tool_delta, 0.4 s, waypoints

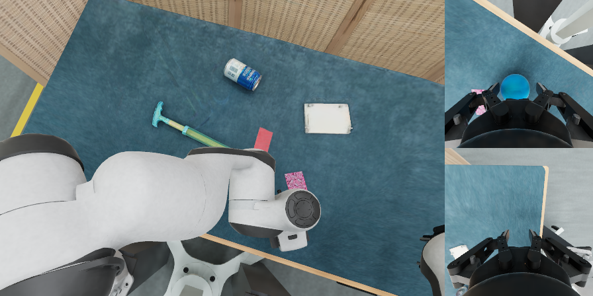R 472 703 -80, 0 100 -1, -29 -1 -96, 48. L 146 870 10, -1 100 -1, -98 -1 -20, 85. Camera 905, 0 97 23, 100 0 0

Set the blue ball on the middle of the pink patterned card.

R500500500500500500501 L498497503501498498499
